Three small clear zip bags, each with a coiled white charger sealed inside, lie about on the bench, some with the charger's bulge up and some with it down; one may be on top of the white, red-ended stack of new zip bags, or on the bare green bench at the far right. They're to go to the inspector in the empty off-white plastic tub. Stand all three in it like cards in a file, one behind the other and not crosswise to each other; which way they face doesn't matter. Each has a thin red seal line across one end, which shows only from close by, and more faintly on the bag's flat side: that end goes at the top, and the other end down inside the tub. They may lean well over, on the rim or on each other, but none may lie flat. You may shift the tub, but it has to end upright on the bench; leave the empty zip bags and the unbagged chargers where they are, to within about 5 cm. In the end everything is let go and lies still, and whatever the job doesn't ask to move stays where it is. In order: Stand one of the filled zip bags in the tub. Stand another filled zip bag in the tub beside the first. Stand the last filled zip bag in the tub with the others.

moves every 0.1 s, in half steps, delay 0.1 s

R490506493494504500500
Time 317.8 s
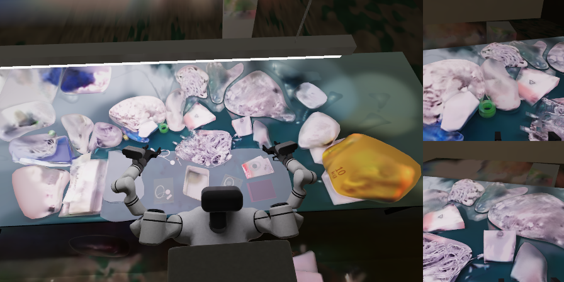C563 R577793394473558577595500533065e584782298 L421792389520556580597499477065e425782291

R481510487490506499500
R454520473480510497500
R440530460470516496500
R419538449462518494500e483492551
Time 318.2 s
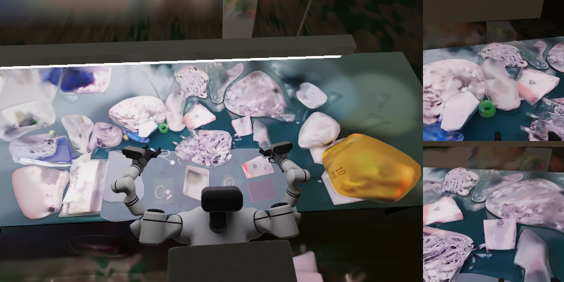C563 R570798388481570569597504523065e580782302 L421792389520556580597499477065e425782291

R412544442456524493500e475482571
R414542440457522489500
R410542442456522491500
R402546440454522493500
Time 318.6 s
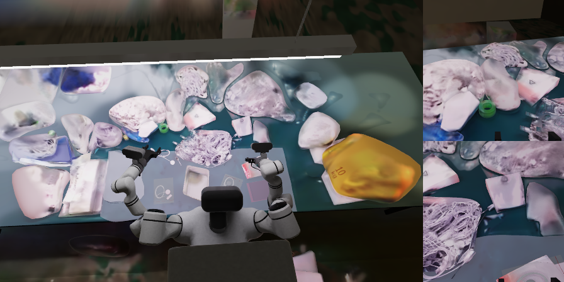C563 R552809375496590544600504501065e573777316 L421792389520556580597499477065e425782291

R402548438454522493500e498440586
R424552441455520489500e464454564
R420552443458520491500
R421550447464518496500
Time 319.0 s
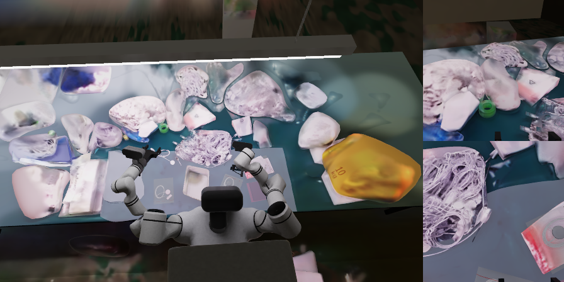C563 R536819364505599515599498484065e565770328 L421792389520556580597499477065e425782291

R431546455470514498500
R456534471480510499500e477482517
R471524482488504499500e499480518
R490510495
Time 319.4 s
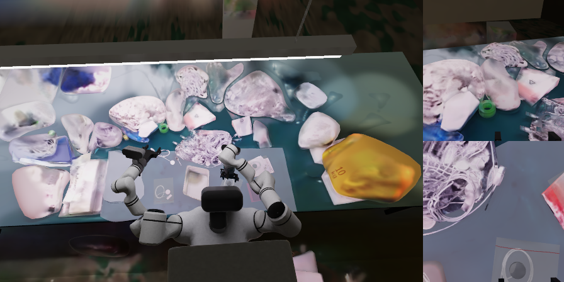C563 R524828356507600495596492475065e555768330 L421792389520556580597499477065e425782291

hold
hold
hold
R500506500
R502514500
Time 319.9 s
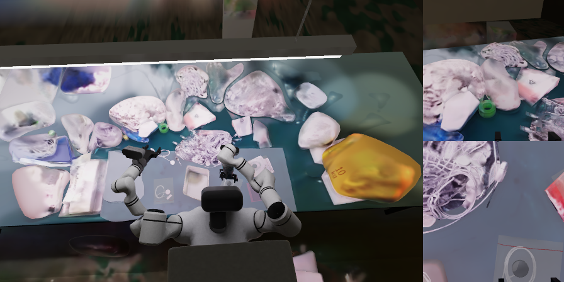C563 R523829356507600494596492475065e556767331 L421792389520556580597499477065e425782291

R504530498
R504542496e524502502
R504546494e526500504
R508544499
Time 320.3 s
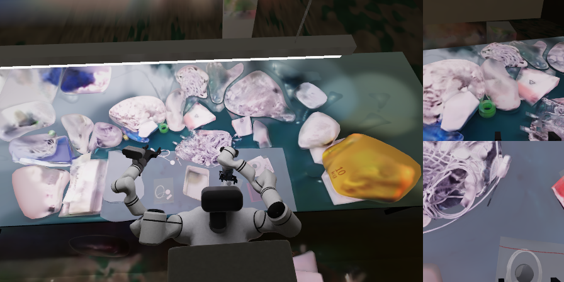C563 R523835355507600494597491475065e557768331 L421792389520556580597499477065e425782291

R506536496
R502526496
R500516496e513490511
R500510498e517484515
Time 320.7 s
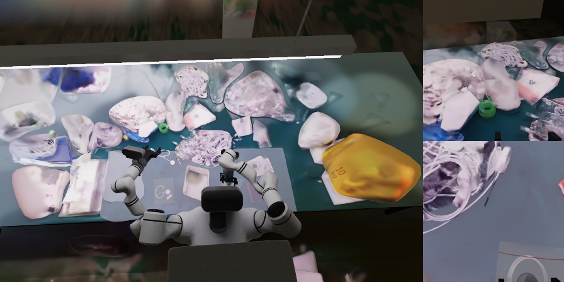C563 R524842354507600494596491475065e560768330 L421792389520556580597499477065e425782291

R504502504500500500481
R502500502500500498481
R502500500500500498487
R500500500500500500494e506494506
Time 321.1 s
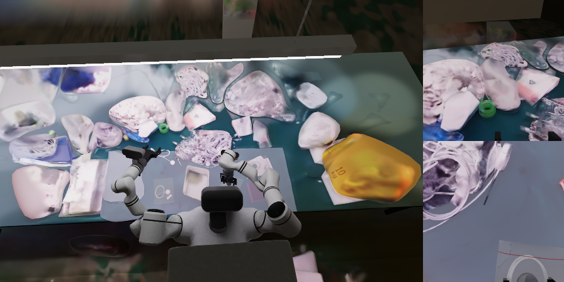C563 R524842355508600494596491475052e561767332 L421792389520556580597499477065e425782291

R500502500500500500494e506494504
R500500500500500500495
R500500500500500500505
hold
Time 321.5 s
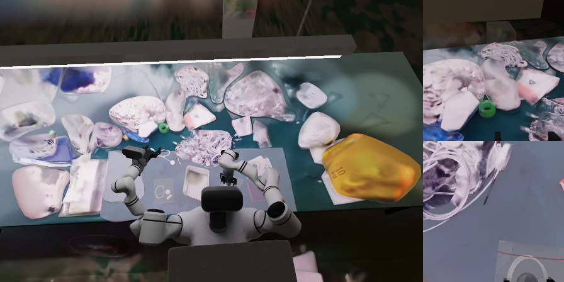C563 R524842355508600494596491475051e562766333 L421792389520556580597499477065e425782291

R496488500502496502508
R492476499504494502500
R478456497506480504500
R466440498508468507500
R448430497513454511500e502462530
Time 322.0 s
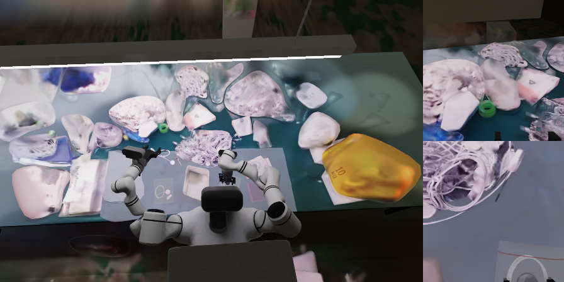C563 R519834354505600499599495489051e562764335 L421792389520556580597499477065e425782291

R438430496517442513500e502456532
R430440495517436515500
R428452495517436515500
R426460493519434515500
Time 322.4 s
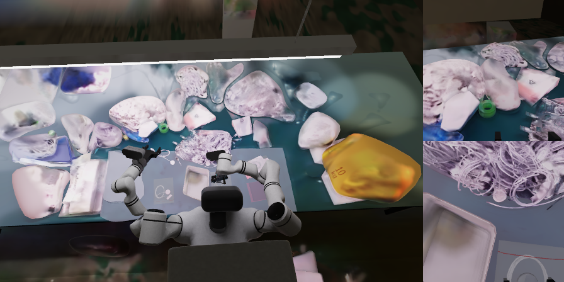C563 R505822353491599510594505534051e561758339 L421792389520556580597499477065e425782291

R426466493519434515500
R426470491517436517500
R426474491517436517500
R428478491519436515500
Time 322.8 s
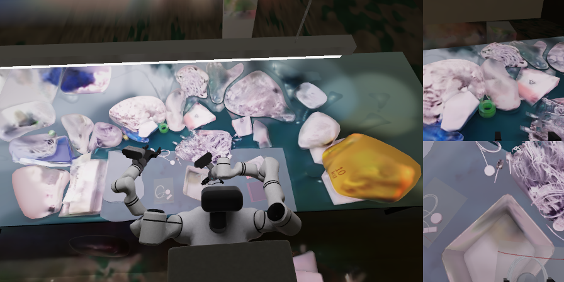C563 R488815351472595515565507576051e560755341 L421792389520556580597499477065e425782291

R429478489519436515500
R427480489517436515500
R428482491517438515500
R438486492513446515500
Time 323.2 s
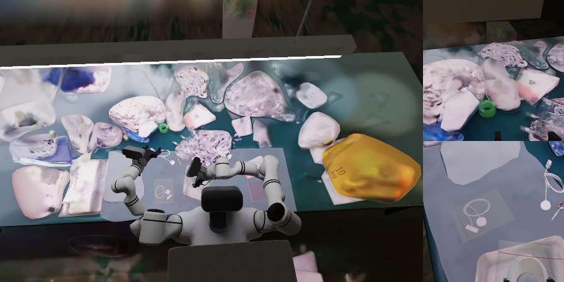C563 R475812350457590511526500597051e560753342 L421792389520556580597499477065e425782291

R446490491511454513500
R464494494507470508500
R476496492504480504500
R488498495502490502500
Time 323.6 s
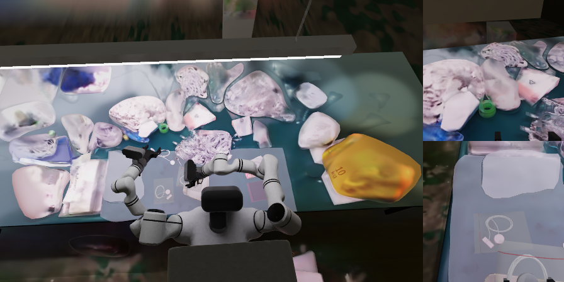C563 R465810349448585504496493600051e559752342 L421792389520556580597499477065e425782291

R494498496
R498500496
R500500496
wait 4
R504510500
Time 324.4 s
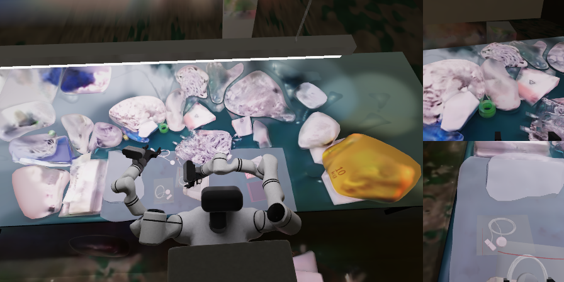C563 R464810348447585503493492599051e559752342 L421792389520556580597499477065e425782291

R506520500
R512542501
R516558499
R522566499
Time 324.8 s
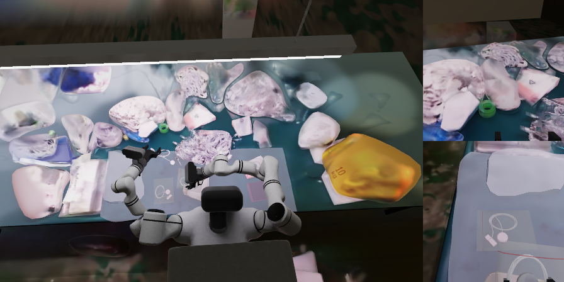C563 R466816348447585503493492599051e561755341 L421792389520556580597499477065e425782291

R520564501
R516550501
R512536499
R506520498
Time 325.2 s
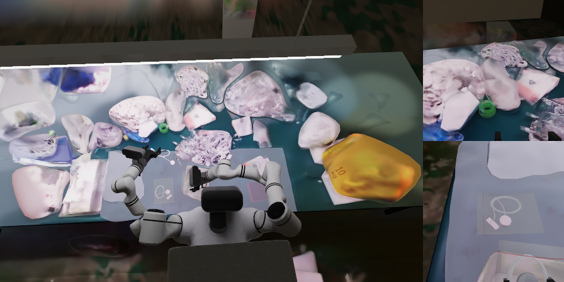C563 R470828348447585503493492599051e565761337 L421792389520556580597499477065e425782291

R504512500
R500504500500502502514e506492506
R500502500500502502506e506490506
hold
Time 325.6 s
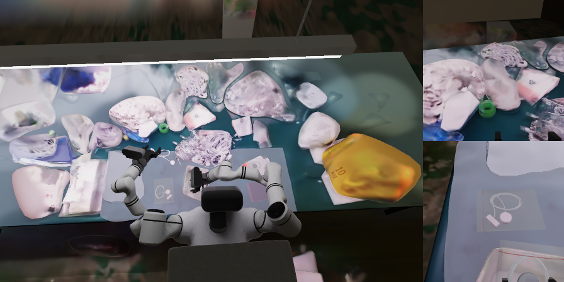C563 R470830348446584503495493600057e566761336 L421792389520556580597499477065e425782291

hold
hold
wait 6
R506490502498504500500
R514478503498508500500
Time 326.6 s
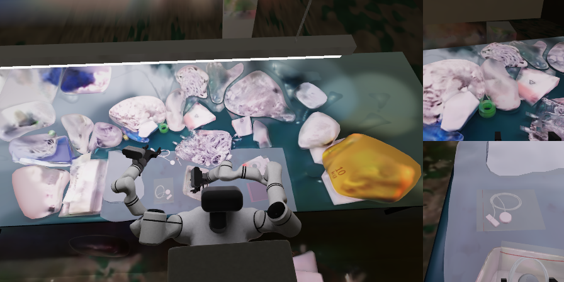C563 R471829348446584504496493600058e568760337 L421792389520556580597499477065e425782291

R533462510496520500500
R549454517492532499500
R568456526488546499506
R578460529486554499506
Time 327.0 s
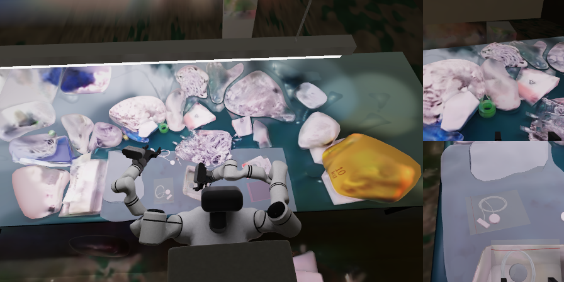C563 R478821350447584509514499599059e573759337 L421792389520556580597499477065e425782291

R584472531486558499505
R582482531486560499500
R582492529486560499500
R580494529486560499500
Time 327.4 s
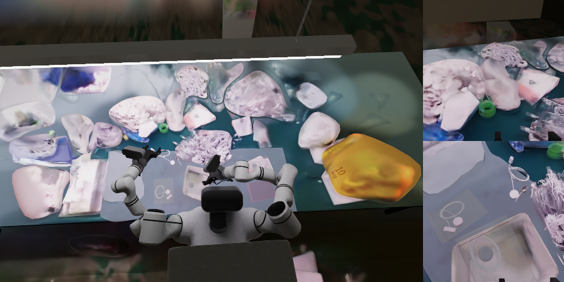C563 R496814356454586522560511579063e582761333 L421792389520556580597499477065e425782291

R580500529484560499500e516524473
R578500529484560501500e510524475
R575506523482562501500
R573506523482562501500
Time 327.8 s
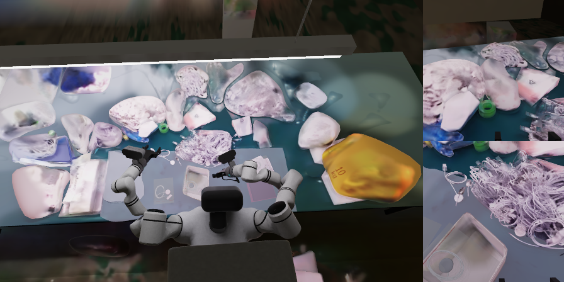C563 R510814362465589529586519548063e585764329 L421792389520556580597499477065e425782291

R573508523484560501500
R575510525484560499500
R575512525482560499500
R573512525482560501500
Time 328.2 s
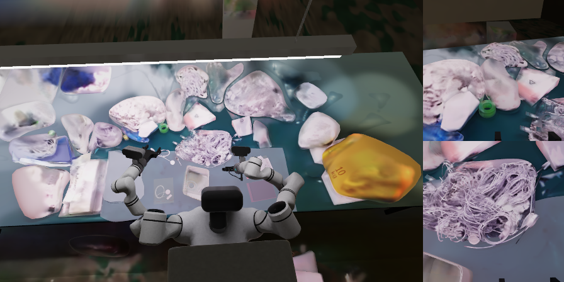C563 R526815367478593531597522502063e586765327 L421792389520556580597499477065e425782291

R573516523482562501500e495510492
R575518521484562499500e494508496
R573520521482560501500
R573520523482560501500
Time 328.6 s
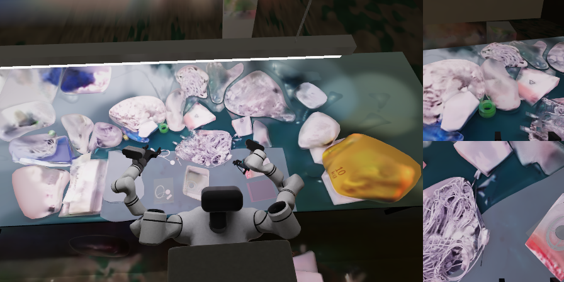C563 R541818372491596526587521455063e586766327 L421792389520556580597499477065e425782291

R573522523484562499500
R571524525484562499500
R565526522484554501500
R557526520488546501500
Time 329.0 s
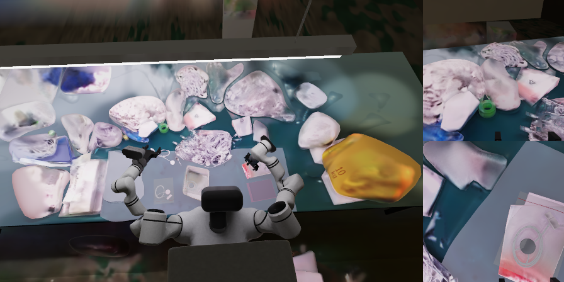C563 R557824378500599514554512417063e585765328 L421792389520556580597499477065e425782291

R539520515492532499500
R525514510494520500500
R510506507498510500500
R504502504
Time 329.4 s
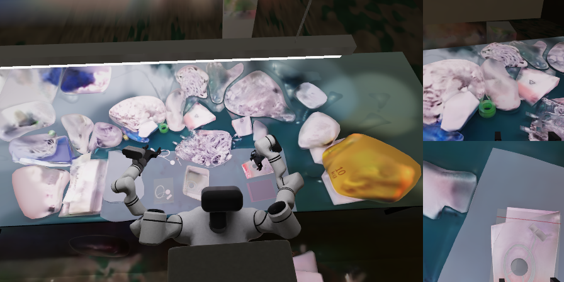C563 R563827380502600509539508408063e585764329 L421792389520556580597499477065e425782291

hold
hold
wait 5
R500508500
R502516500498500502500
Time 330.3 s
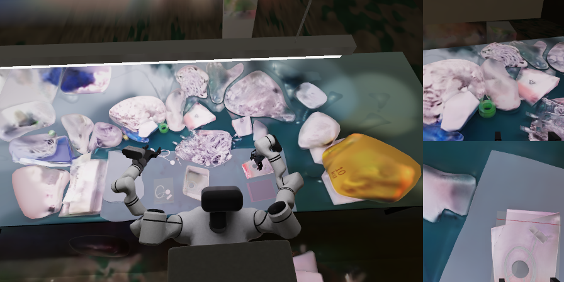C563 R563827380502600510539508408063e585764329 L421792389520556580597499477065e425782291

R502530500494498504500
R504542502492500503500
R500544504492500503500
R498544504494500504500
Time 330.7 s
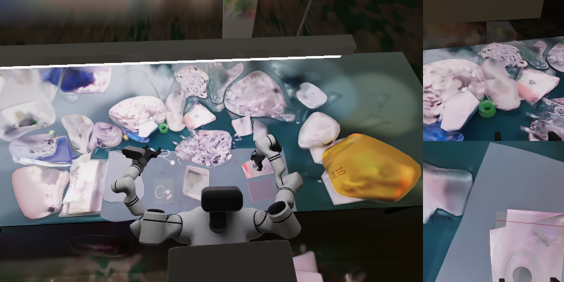C563 R564835381500600505539504408063e583764330 L421792389520556580597499477065e425782291

R498534502
R498524500498498502500
R500516500
R500510500
